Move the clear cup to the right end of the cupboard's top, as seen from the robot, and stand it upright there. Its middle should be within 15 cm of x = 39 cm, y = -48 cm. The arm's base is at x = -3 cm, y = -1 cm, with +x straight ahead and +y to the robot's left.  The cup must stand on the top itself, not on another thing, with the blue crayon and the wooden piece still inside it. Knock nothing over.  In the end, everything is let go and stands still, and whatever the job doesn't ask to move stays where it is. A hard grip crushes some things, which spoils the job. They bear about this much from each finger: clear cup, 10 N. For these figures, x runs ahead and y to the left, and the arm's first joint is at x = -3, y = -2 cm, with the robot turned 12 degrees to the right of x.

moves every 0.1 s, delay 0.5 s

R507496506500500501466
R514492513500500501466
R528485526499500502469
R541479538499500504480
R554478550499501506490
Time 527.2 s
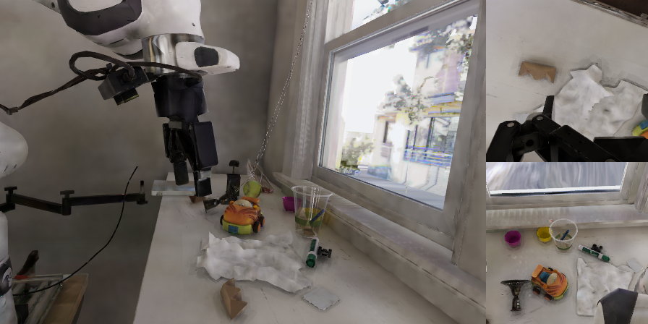C508 R482532354516599505448505585087e352450350

R562479557499501508500
R568485561498501509500
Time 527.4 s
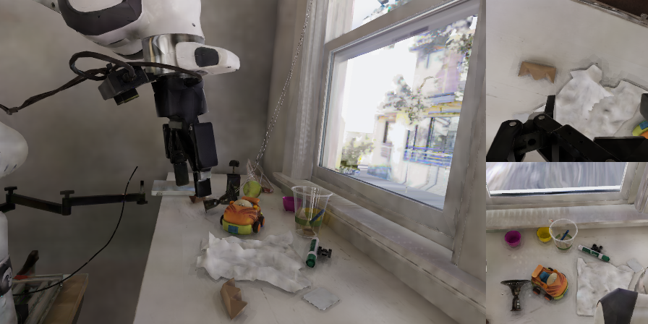C508 R482532355516599505448505585074e353450350

R572490562498501509500
R573496562498502509500
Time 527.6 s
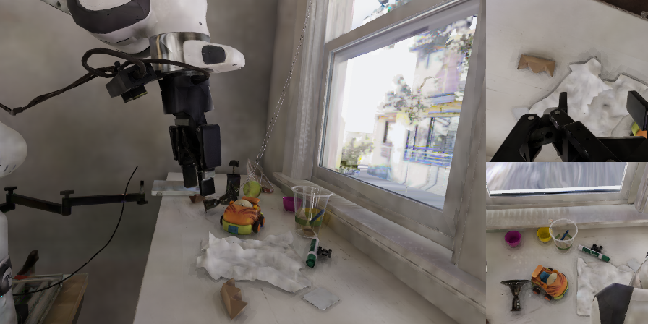C508 R485530357517598504447505585059e355449351

R574499562498502509500
R573503562498502509500
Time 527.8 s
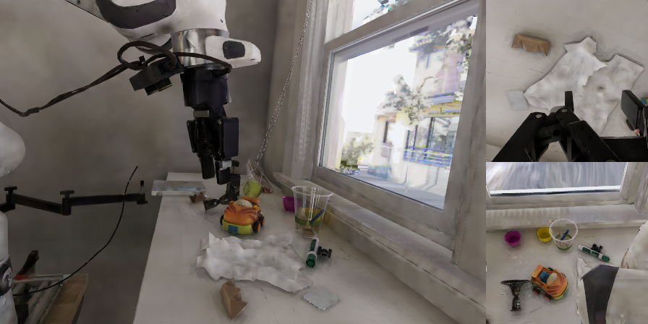C508 R494526367515599504447505585053e365446353

R572506562499501509500
R567508557499501508500
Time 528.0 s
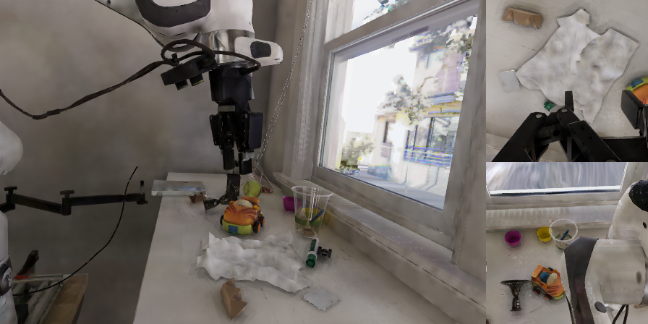C508 R500524373513599503447504584053e373444355

R562510552499502507500
R553509544499502506500
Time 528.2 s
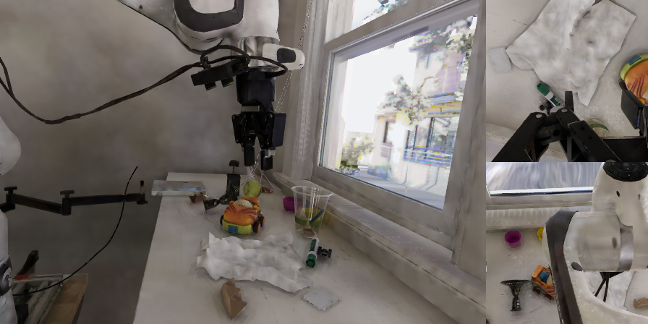C508 R510524382510599502446504584053e385443360

R545508538500502504500
R534505529500502503500
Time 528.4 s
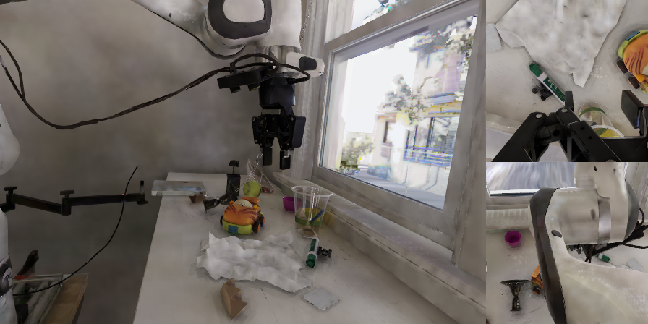C508 R519524391507600501446503584053e398444365

R525502523
R515499515
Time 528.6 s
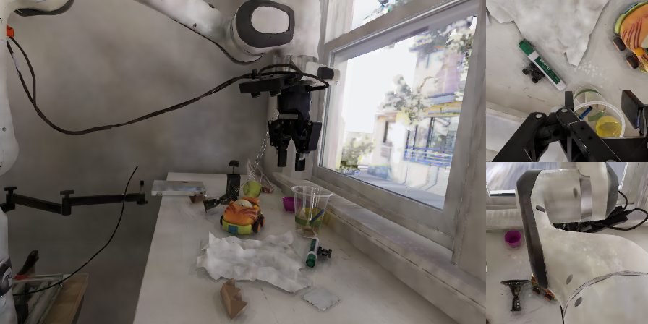C508 R530527401503600500446502584053e411448372

R508497510
R503496507
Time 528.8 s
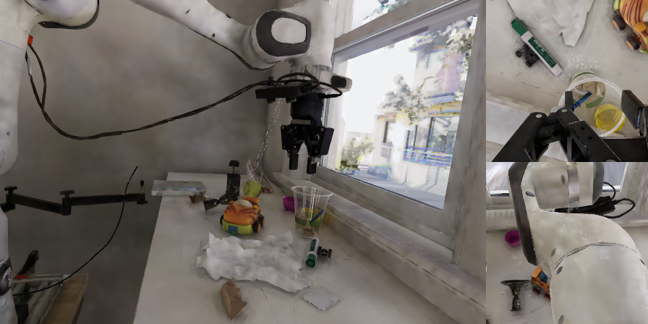C508 R535528406502600500446501584053e418451375

R501496506
R500498505
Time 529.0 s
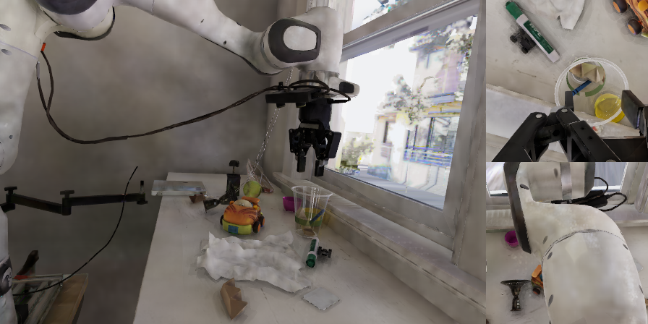C508 R541530410501600499446501584053e424455378

R500500503
R500501502
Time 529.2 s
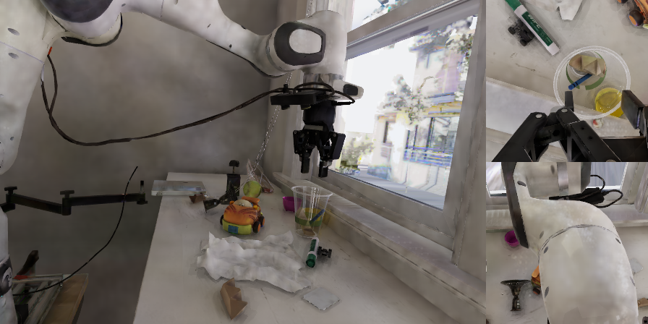C508 R543530411501600499446502584053e426456379

hold
hold
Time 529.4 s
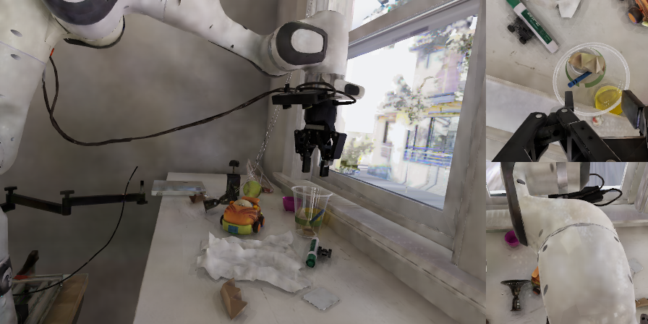C508 R543530412501600499447501585053e427457380

hold
hold
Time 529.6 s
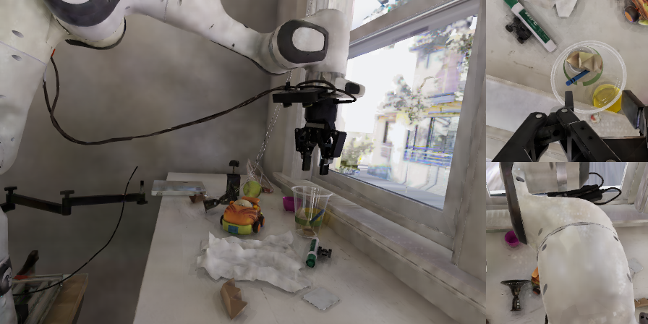C508 R543529412500600500447500585053e427457380

hold
R499510496
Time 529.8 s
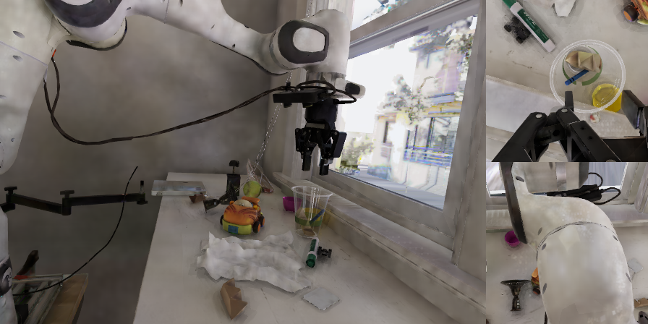C508 R543529413500600500448500585053e428458380

R498520493
R498527493
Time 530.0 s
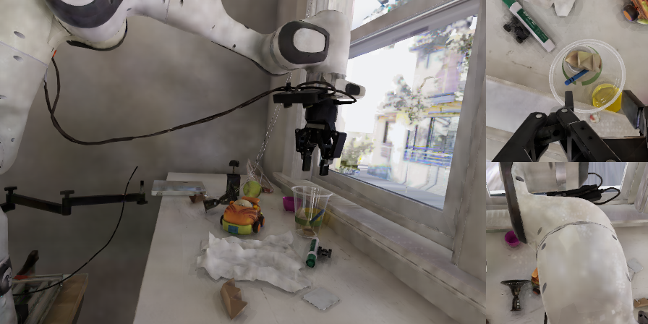C508 R543530413500600500448500585053e428458380

R500531494
R501531495
R501530496
R501529496
R500528496
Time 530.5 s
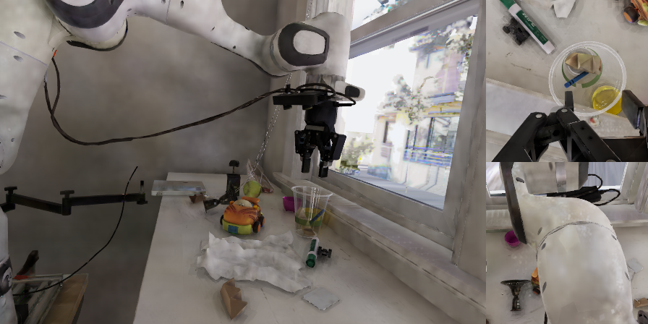C508 R543532413499600499448500585053e428458380

R500525497
R500522497
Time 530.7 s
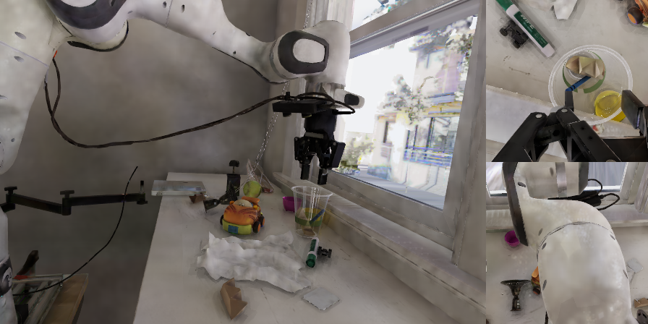C508 R543537412498600499448500585053e429458380

R500518497
R500514497
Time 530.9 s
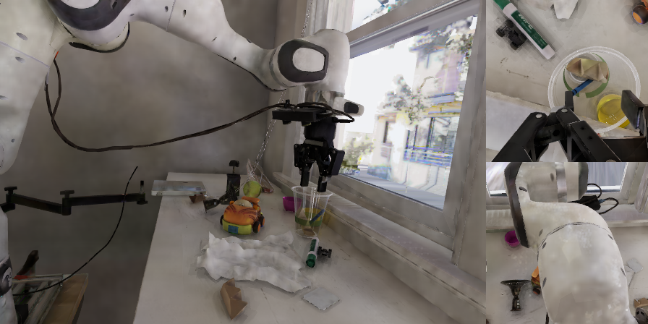C508 R543540412498600499448500585053e429459380

R499512497
R499511497
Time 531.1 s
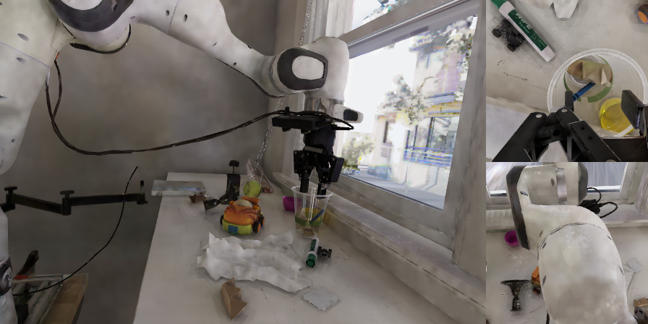C508 R543544412498600499448500586053e430459381

R498510497
R498510497
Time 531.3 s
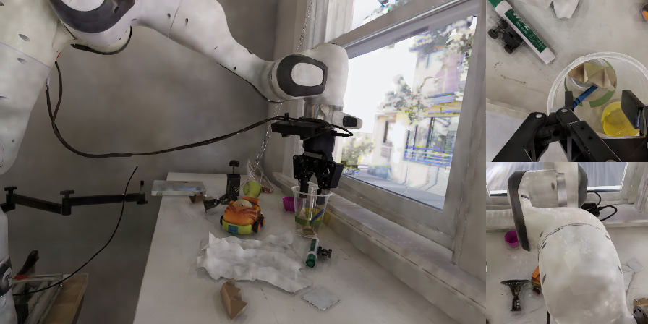C508 R543547412498600499448500586053e430459381

R498510497
R498510497
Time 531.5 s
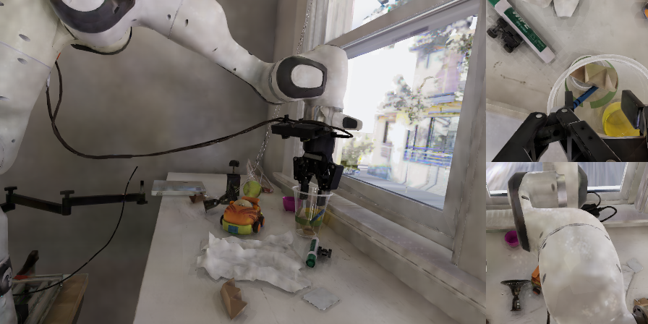C508 R543547412499600499448500586053e430459381

R497509497
R497508497
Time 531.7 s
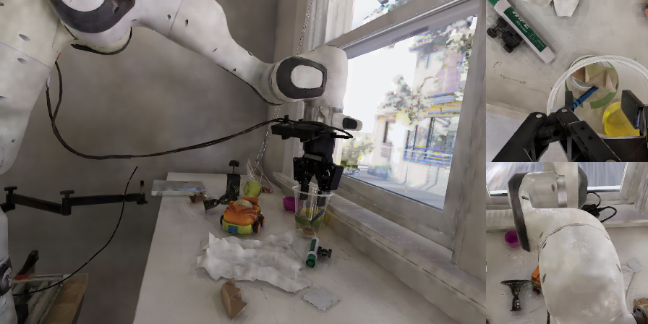C508 R543548412499600499448500586053e430459381

R497508497
R496508497
R496499497
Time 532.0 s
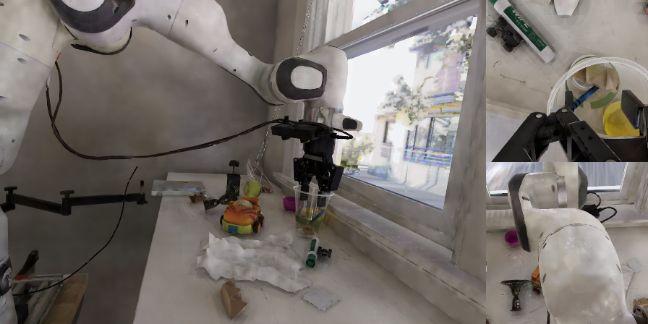C508 R544548412499600499448500586053e430459381

R496490497
R496477497
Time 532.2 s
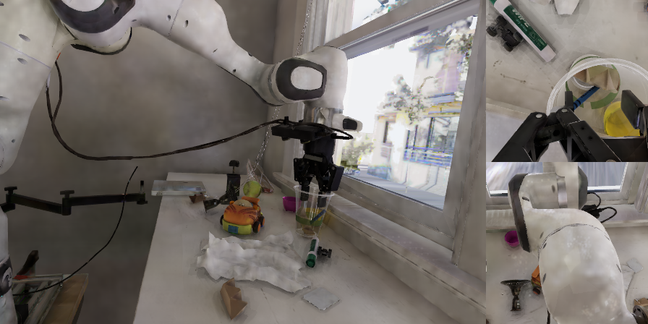C508 R544548412499600499449500586053e430459381

R496464497
R496459497
R496459497
R496471496
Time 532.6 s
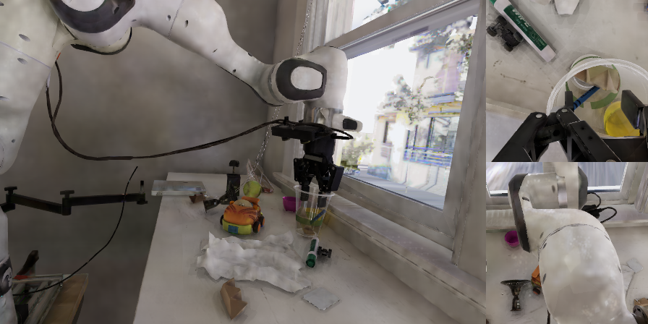C508 R544548412499600499449500586053e430459381

R497483496
R497491496
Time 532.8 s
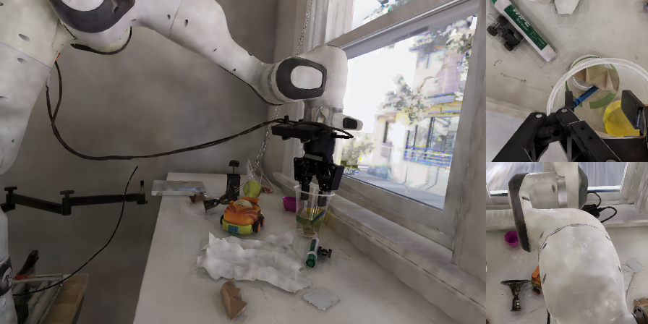C508 R544546412500600499448500586053e429459381

R497495496
R497495496
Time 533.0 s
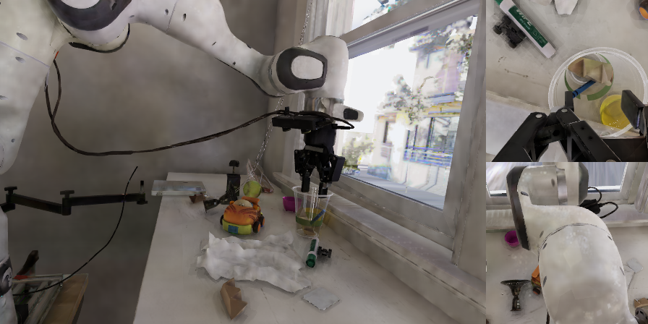C508 R544541412500600500448500586053e429458380

R498495496
R498495496
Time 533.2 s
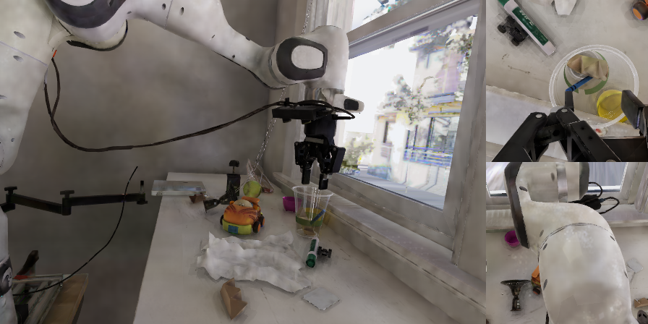C508 R544537412500600500448500586053e428458380

R499495497
R499496498
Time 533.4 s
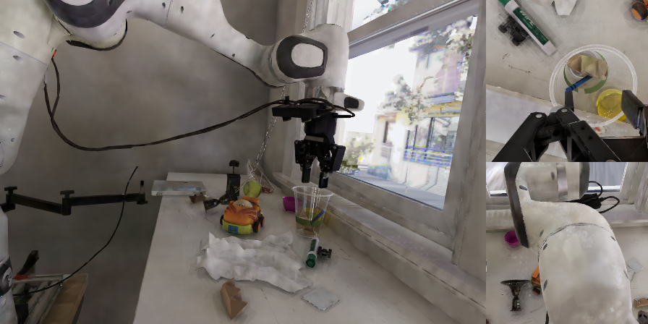C508 R544537412500600500448500586053e428458380

R499498499
hold
hold
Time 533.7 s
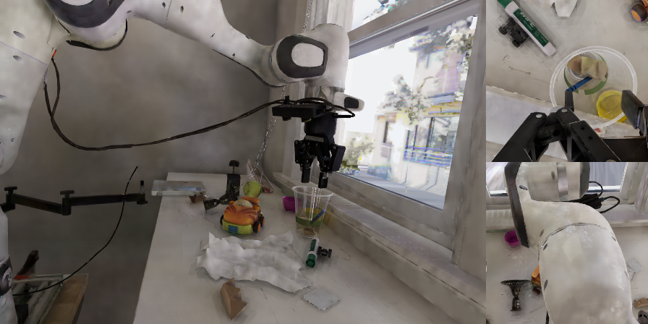C508 R543537412500600500448500586053e428458380

hold
hold
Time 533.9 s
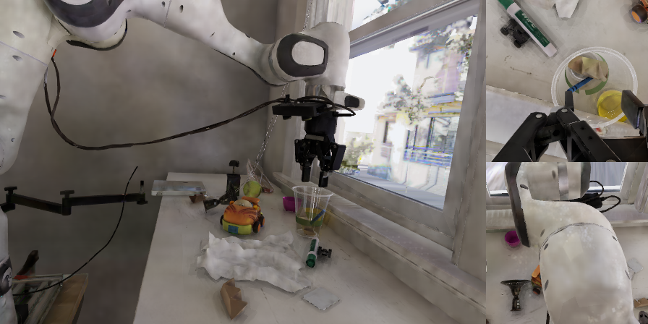C508 R543536411500600500448500586053e428458380

R499504499
R498508499
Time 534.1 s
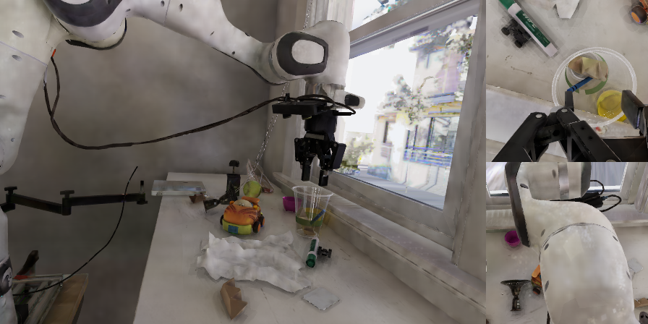C508 R543535411500600500448500585053e428457380

R498516499
R498523499
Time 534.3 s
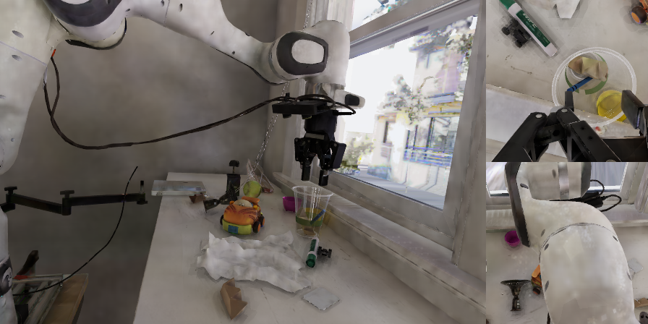C508 R543535411500600500448500585053e428457380

R500529500
R502531501
R504530501
R504528502
R505524503
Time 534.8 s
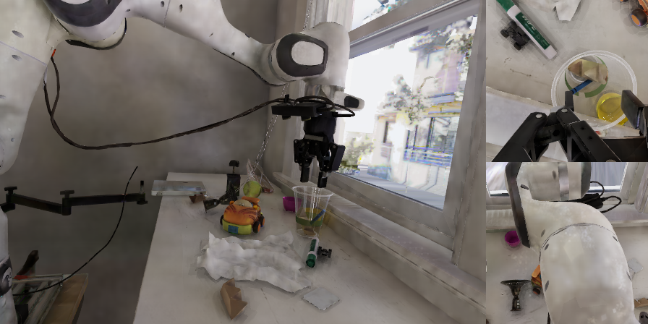C508 R542537411499600500448499585053e428457380

R505520503
R505514503
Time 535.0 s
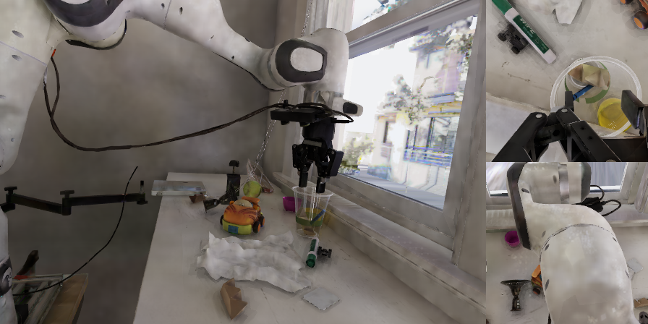C508 R542540411498600500448499585053e428457380

R505510503
R504509503
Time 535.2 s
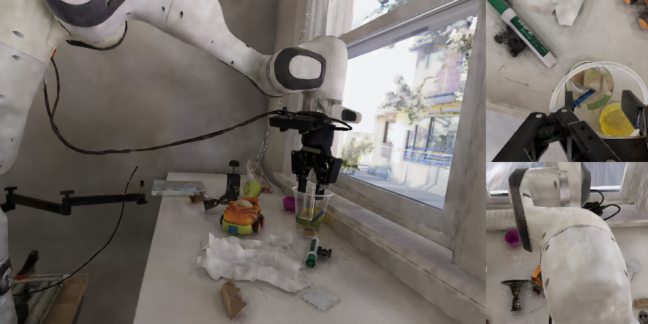C508 R541544410498600499448499585053e428458380

R504508503
R503508503
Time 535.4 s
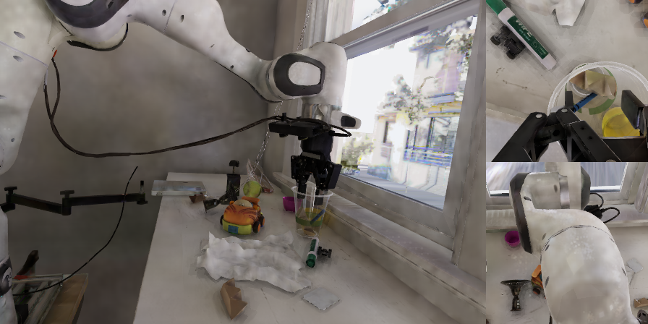C508 R541547410498600499448500585053e428458380

R502507502
R501506501
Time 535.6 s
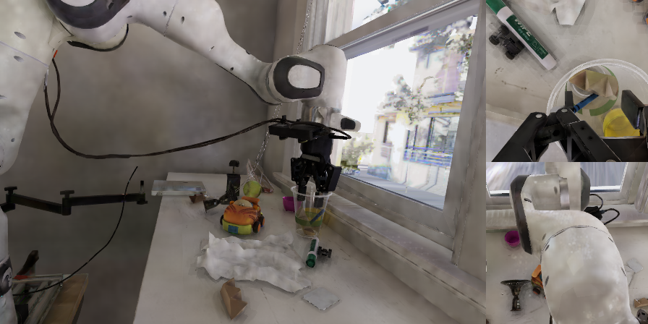C508 R542548410498600499448500585053e428458380

R500505500
R500505500
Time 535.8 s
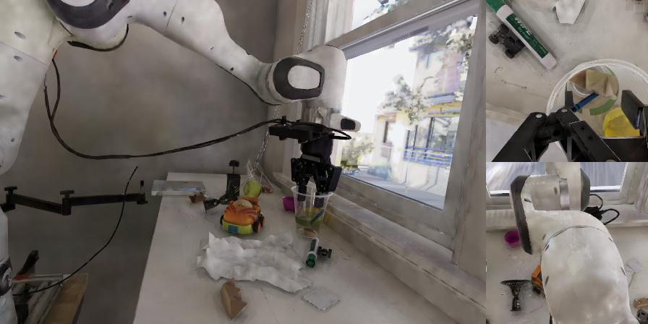C508 R542548411499600500448500585053e428458380

R500504500
R500504500
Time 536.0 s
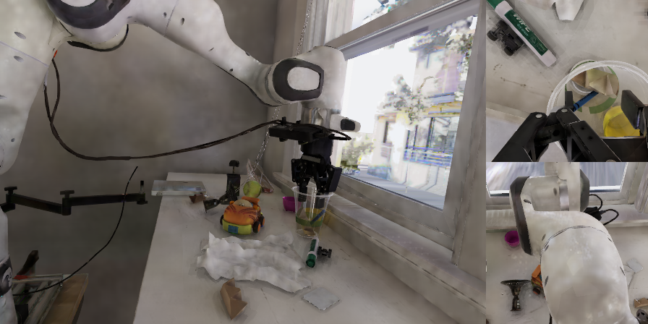C508 R542548411500600500447500585053e429458380

R501506501
R502507501
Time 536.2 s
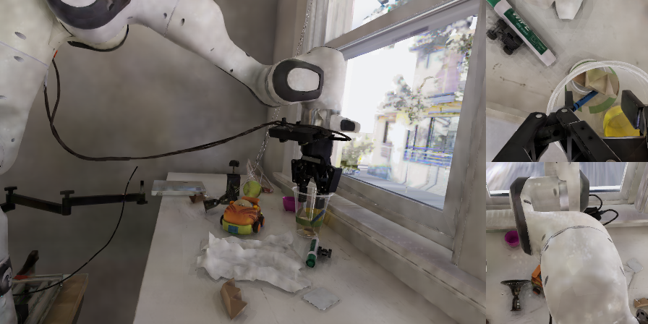C508 R543549411500600500447500585053e429458380

R502507501
R502507501
R502507501
R502507501
R502507501
R502507501
R502507501
R502507501
R502498501
R502490501
R502477501
R502464501
R501459501
R500457500
R499467499
R498475498
R497482497
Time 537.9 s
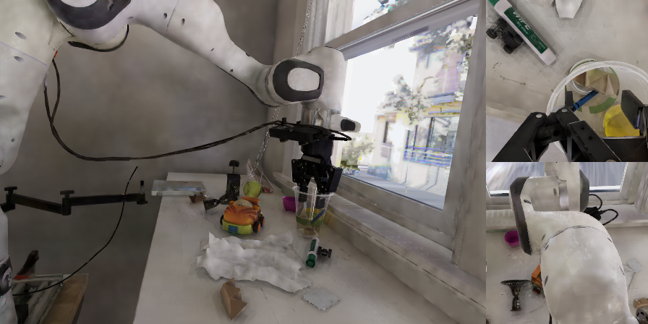C508 R543547411500600500447500585053e429458380

R497486497
R497486497
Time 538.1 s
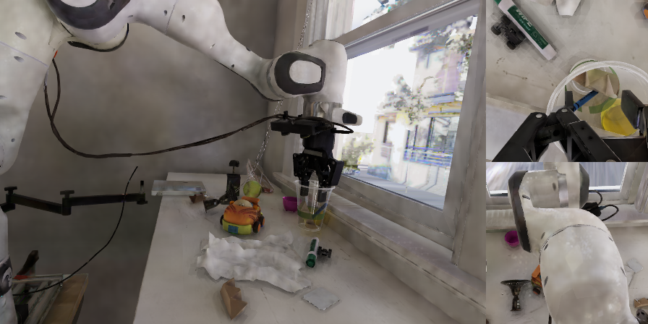C508 R544544412500600500447500585053e429458380

R497486497
R498487498
